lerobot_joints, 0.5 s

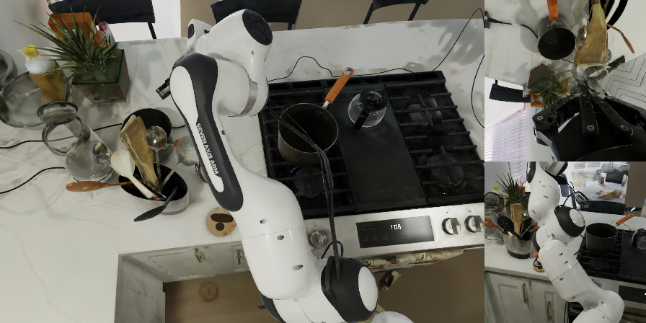R joints -155 -43 101 -55 82 97 -37, 804 -77 398, 61 30 -73, -20 95 23, 0. Camera 298 162 1031, 32 -33 -89, -72 -69 0
{"j1.pos": -154.6, "j2.pos": -43.4, "j3.pos": 100.7, "j4.pos": -55.0, "j5.pos": 82.4, "j6.pos": 97.0, "j7.pos": -36.8, "grip.pos": 0}

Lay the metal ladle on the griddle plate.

{"j1.pos": -155.1, "j2.pos": -43.5, "j3.pos": 103.5, "j4.pos": -59.9, "j5.pos": 83.4, "j6.pos": 92.4, "j7.pos": -39.0, "grip.pos": 45}
